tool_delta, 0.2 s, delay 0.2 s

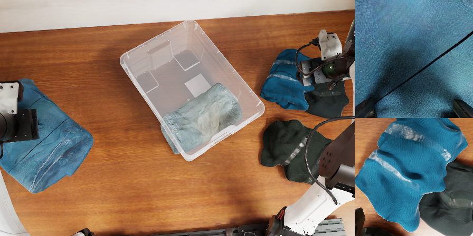R 396 749 422, -7 94 35, 98 0 18, 95. L -364 657 225, -10 95 31, 99 5 15, 63. Camera 903, 0 94 35, 100 0 0

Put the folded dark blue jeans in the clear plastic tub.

R500500500500500500500 L517554506495508527460
